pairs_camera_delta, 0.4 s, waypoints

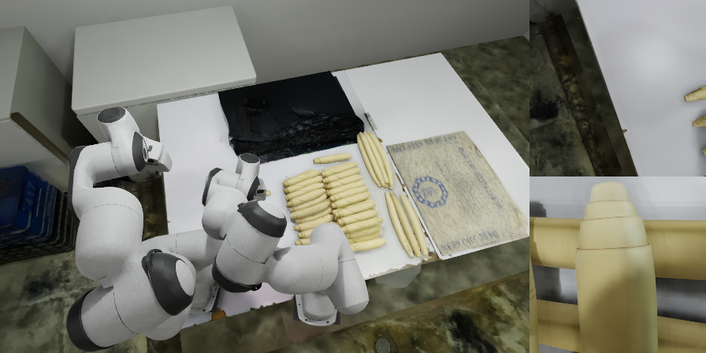R -104 131 1230, -18 70 69, 93 -11 35, 40. L -408 -20 984, -5 49 87, 99 11 0, 78. Camera 1209, 2 -46 -89

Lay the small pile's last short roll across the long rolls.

R: position x=+6 y=-42 z=-74 rotation rx=-0.8 ry=+0.2 rz=+0.1 grip=+1 | L: position x=-1 y=+0 z=+0
